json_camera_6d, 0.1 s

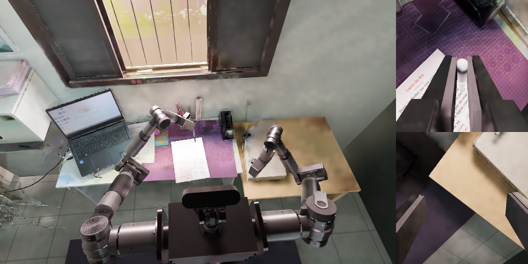R 329 221 1258, 2 57 82, 70 -60 40, 52. L -38 -42 1305, 53 18 83, 74 38 -56, 6. Camera 1314, -2 -56 -83
{"right": {"position": [0.329, 0.221, 1.258], "rotation": [-0.717, -0.569, 0.403, 0.697, -0.598, 0.397], "gripper": 0.052}, "left": {"position": [-0.038, -0.042, 1.305], "rotation": [0.414, -0.908, -0.067, 0.739, 0.378, -0.558], "gripper": 0.006}}

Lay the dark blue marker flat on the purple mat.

{"right": {"position": [0.329, 0.221, 1.258], "rotation": [-0.717, -0.569, 0.402, 0.697, -0.597, 0.397], "gripper": 0.051}, "left": {"position": [-0.018, -0.010, 1.317], "rotation": [0.205, -0.962, 0.182, 0.824, 0.069, -0.563], "gripper": 0.001}}
